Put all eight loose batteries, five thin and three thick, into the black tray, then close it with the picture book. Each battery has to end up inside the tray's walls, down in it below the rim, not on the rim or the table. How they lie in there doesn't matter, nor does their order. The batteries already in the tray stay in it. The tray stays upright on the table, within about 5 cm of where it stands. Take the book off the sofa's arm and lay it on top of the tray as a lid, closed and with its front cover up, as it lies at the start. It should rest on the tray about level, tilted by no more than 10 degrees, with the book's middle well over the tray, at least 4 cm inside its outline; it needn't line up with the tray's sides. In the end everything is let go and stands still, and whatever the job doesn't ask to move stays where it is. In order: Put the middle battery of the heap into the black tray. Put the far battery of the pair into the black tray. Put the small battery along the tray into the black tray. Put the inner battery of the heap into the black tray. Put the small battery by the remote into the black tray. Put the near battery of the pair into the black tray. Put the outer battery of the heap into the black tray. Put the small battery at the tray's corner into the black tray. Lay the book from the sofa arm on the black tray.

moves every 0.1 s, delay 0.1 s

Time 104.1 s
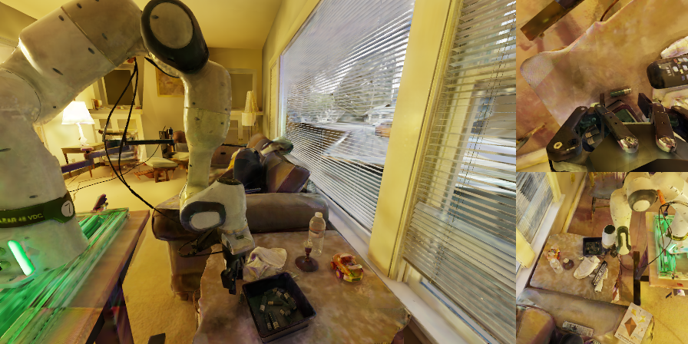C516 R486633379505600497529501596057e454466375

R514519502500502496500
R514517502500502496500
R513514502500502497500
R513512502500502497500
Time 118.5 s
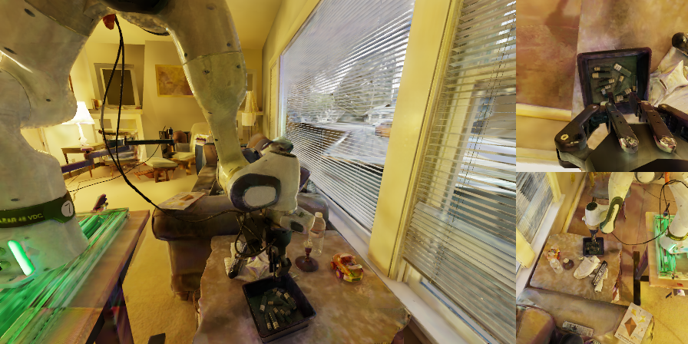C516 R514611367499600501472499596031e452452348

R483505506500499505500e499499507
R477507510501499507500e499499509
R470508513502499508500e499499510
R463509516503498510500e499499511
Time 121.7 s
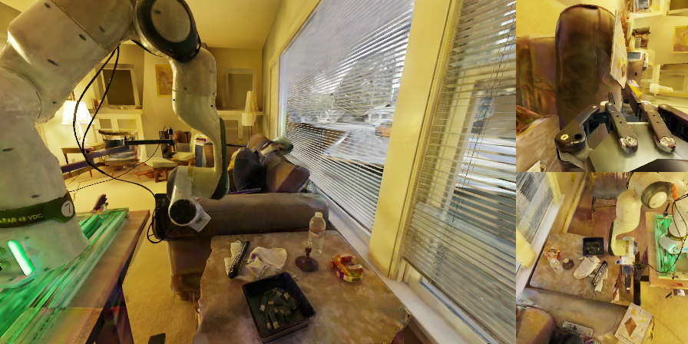C516 R427600452474540588491408539031e446456381

R489501495e497497503
R489501493e497497501
R489501491
R489501491498500502500
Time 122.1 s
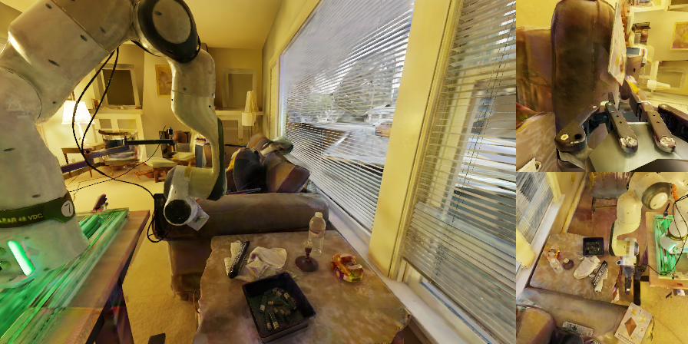C516 R428600453478539589488408538031e445456382

R489502491497500502500
R489502490497500502500
R490501491
R493501494
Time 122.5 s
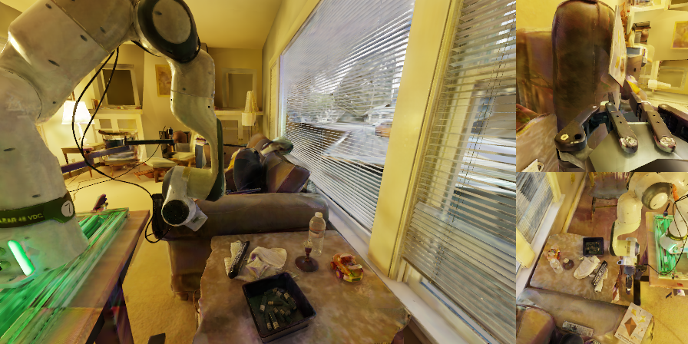C516 R426600452478540589490408538031e445456382

R497500496
hold
hold
R502499500
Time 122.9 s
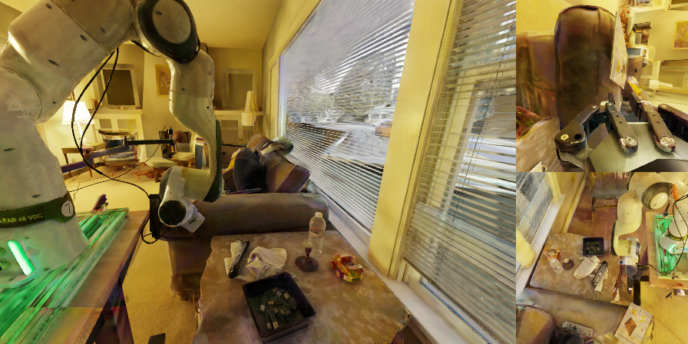C516 R424600451477540589491408539031e445456382

R502499500
hold
hold
hold
hold
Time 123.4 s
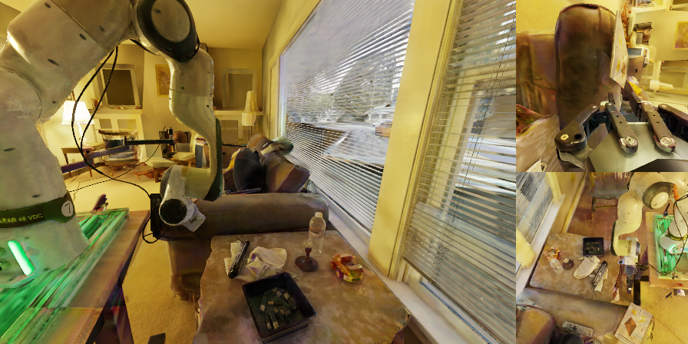C516 R425600451478541588490409540031e445455382

hold
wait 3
R497506502507497502500
R493511504513494504500
R490517506520491505500
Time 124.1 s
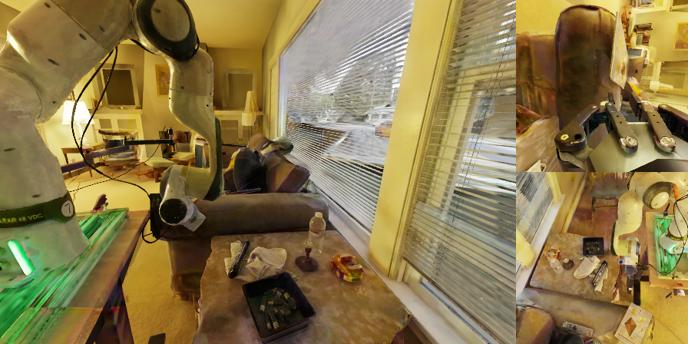C516 R424600451476540589489408538031e445456382

R491525506523490507500
R491529506525491507500
R491530507526491507500
R490526512520494505500
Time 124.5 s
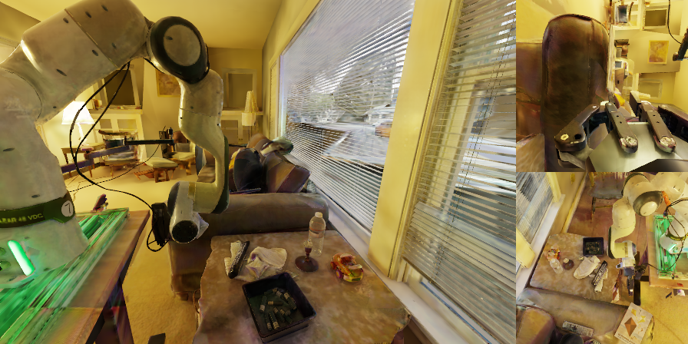C516 R421602453464522591491402520031e451468383

R490522516514497503500
R489515519509499501500
R488507522507499501500
R491503517506499500500
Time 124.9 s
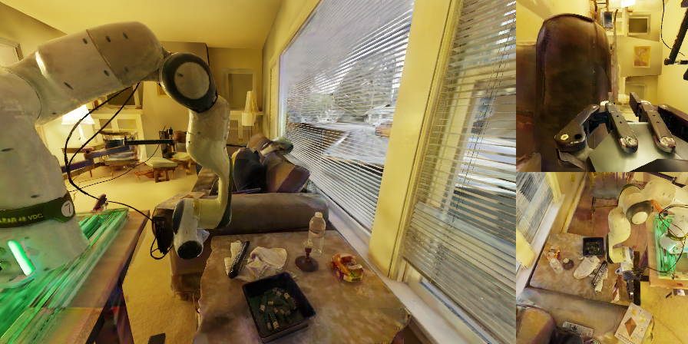C516 R418608457461511591494401510031e455481383

R493503516505499500500
R494505515504500500500
R494506515503501500500
R495507511
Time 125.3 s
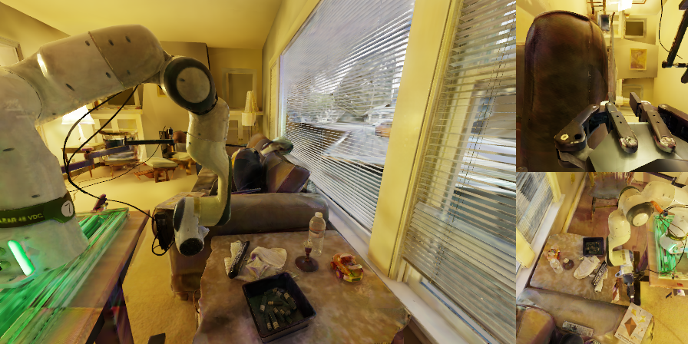C516 R416606462460509591494400507031e454482385

R495508510
R495509509
R495510510
R495510511
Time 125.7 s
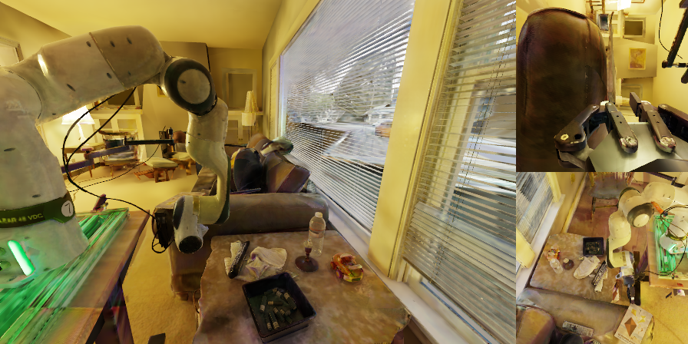C516 R415606465460508591494400507031e454483387

R495510510
R496509507
R498509505
R499509503
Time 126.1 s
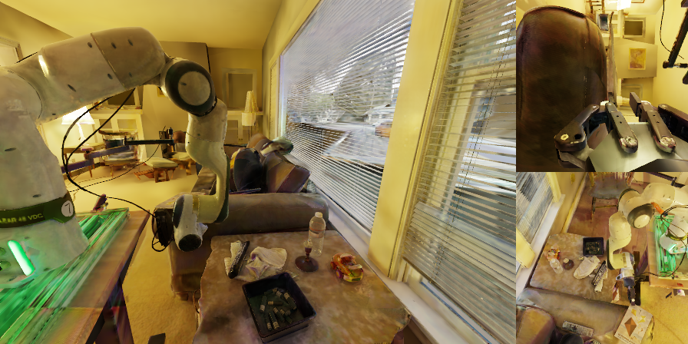C516 R413606467460508591494400507031e453483388

R500509502
R499509502
R499509502
R499508502
R499506502
R500503501
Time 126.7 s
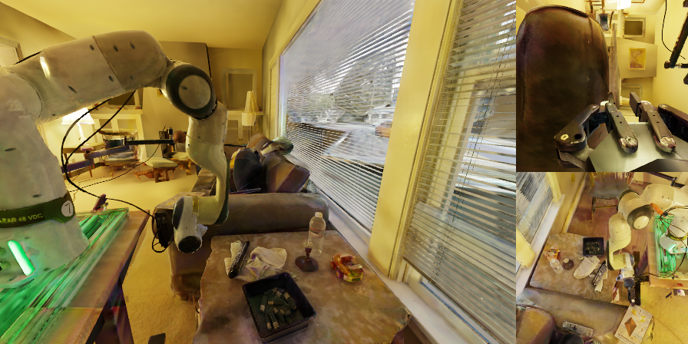C516 R413608467460508591494400506031e453485388

hold
R502498500
R503497499
R502496499
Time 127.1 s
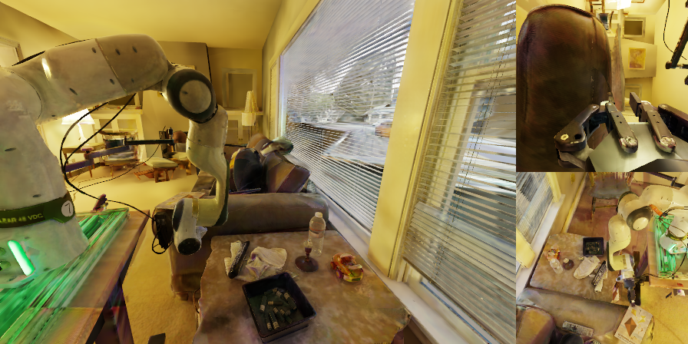C516 R413609468460508591494400506031e454487388

R501497499
R500497499
R499497499
R499498499
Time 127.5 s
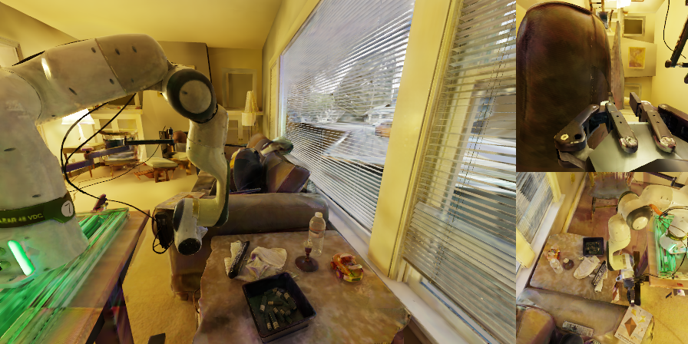C516 R414609468461507592494400505031e454487387

R499498499
R499498498500499500470
R499498498500499500470
R499498498500499500473
R499498498500499500483
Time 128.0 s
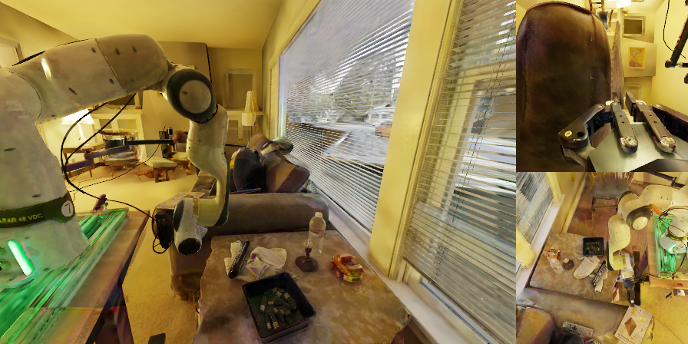C516 R414609468461507592494400505013e454487387

R499498498500499500493
R499498498500499500495
R499498498500499500495
R499498499500500500495
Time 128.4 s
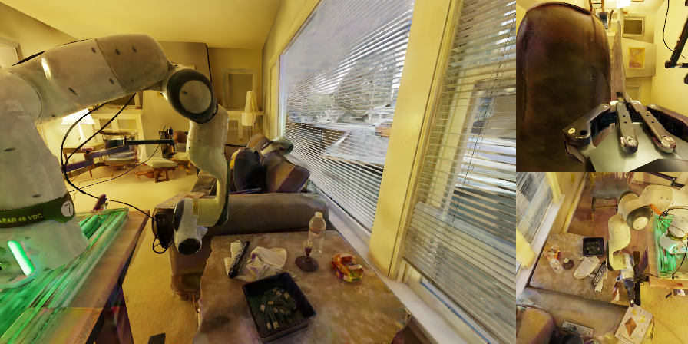C516 R413609468460507592494400505005e454487387

R500498499
R501498499
hold
hold
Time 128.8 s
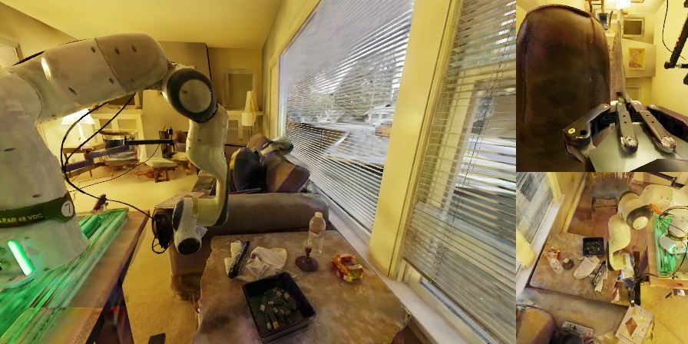C516 R413608467460507591494400505005e454486387

R501488500
R501477499
R507470489501501501495
R514465480501503502495
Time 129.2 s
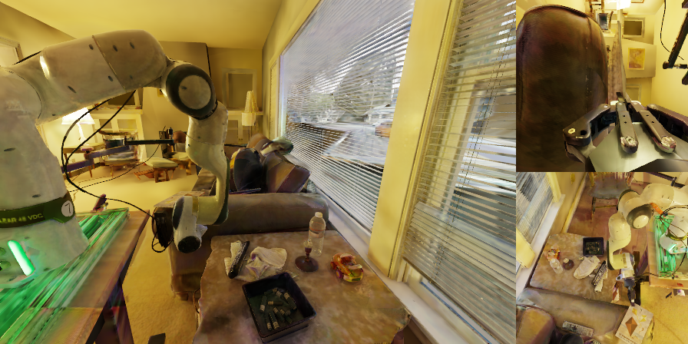C516 R413606467460507591494400505005e454484386

R521473470502504502495
R526482461502504503495
R528490458502504504495
R520495470501503504495
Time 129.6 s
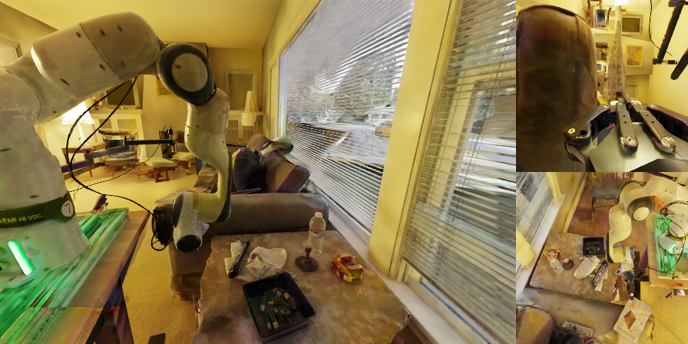C516 R419599458463506593494400504005e455477381

R519497472502503504495
R519497473502503504495
R522498468502503504495
R518499476501502504495
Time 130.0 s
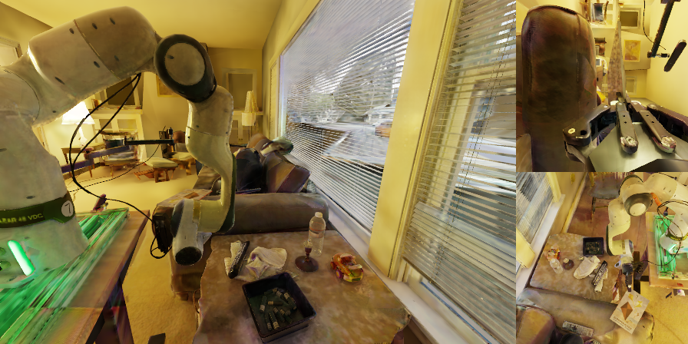C516 R425598448466504594495400502005e458477374

R521500474501503504495
R522500472502503505495
R525501467502504505495
R520502475502503504495
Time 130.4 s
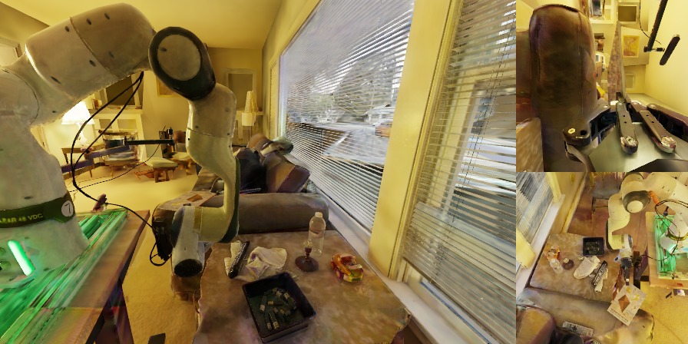C516 R431598438470502595497400502005e459477369

R523504474501505504495
R524505472501507503495
R527506468501509503495
R520506475501507503495
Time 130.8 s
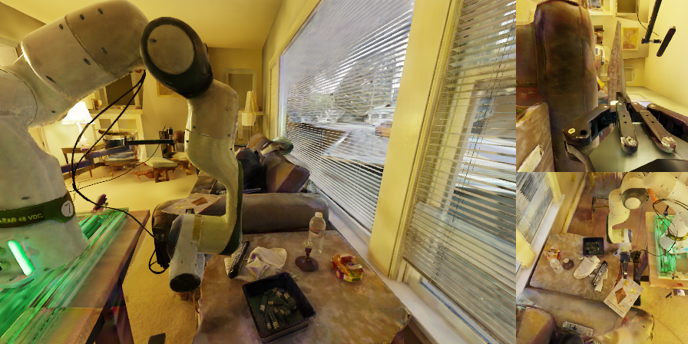C516 R438597429476502597498400502005e461477363

R521507473502508503495
R521508471502509503495
R524510467502510502495
R518509474502508502495
